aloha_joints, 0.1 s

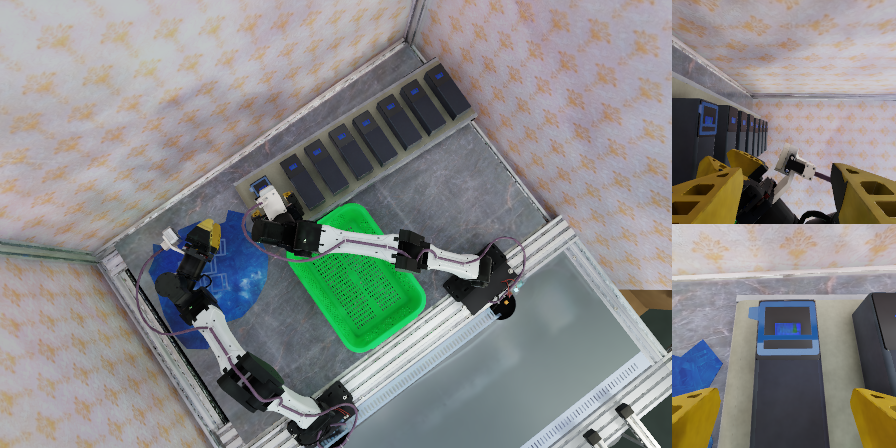R joints 41 144 138 -48 34 38, 522 20 123, 72 -11 -69, -15 -99 0, 77. L joints 5 128 93 32 67 -88, 561 170 226, 42 -91 -3, 1 -3 100, 52. Camera 241 35 1424, 10 -9 -99, -66 -75 0
[0.096, 2.228, 1.626, 0.560, 1.175, -1.528, 0.56, 0.715, 2.517, 2.400, -0.838, 0.585, 0.656, 0.83]

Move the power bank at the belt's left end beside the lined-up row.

[0.097, 2.228, 1.628, 0.524, 1.171, -1.516, 0.56, 0.719, 2.521, 2.400, -0.846, 0.592, 0.661, 0.83]
